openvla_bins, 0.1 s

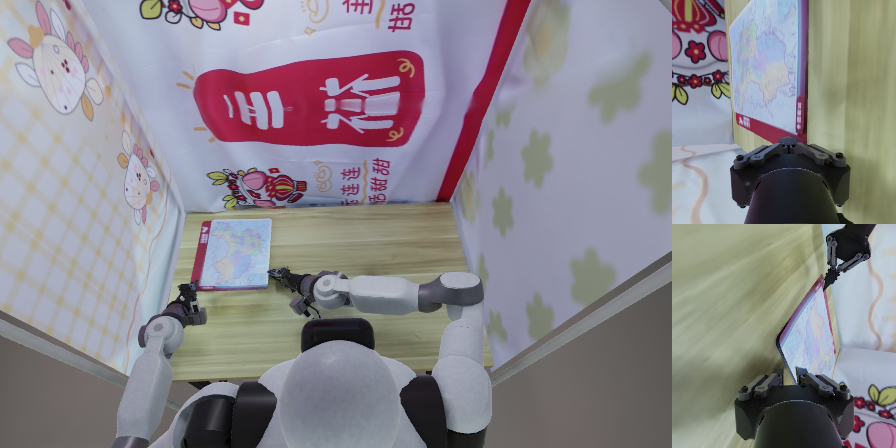R -218 166 1310, -71 -10 70, -45 -71 -55, 18. L -464 192 1304, -4 -33 94, 4 94 34, 0. Camera 1203, 0 -55 -84

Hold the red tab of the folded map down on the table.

127 128 128 128 128 128 56 128 128 128 128 128 128 0
